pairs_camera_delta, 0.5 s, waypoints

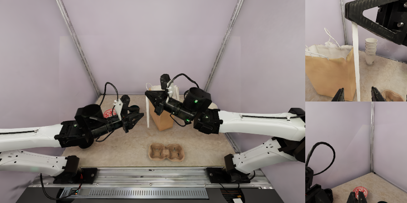R -18 -33 419, -84 -45 29, 51 -54 67, 6. L -61 51 455, 82 -31 48, 56 53 -63, 36. Camera 663, 0 -77 -64

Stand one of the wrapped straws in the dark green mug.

R: position x=+0 y=-1 z=+0 rotation rx=+0.8 ry=+0.5 rz=+0.4 grip=-1 | L: position x=+5 y=-12 z=-10 rotation rx=+1.5 ry=+2.6 rz=-1.7 grip=-1
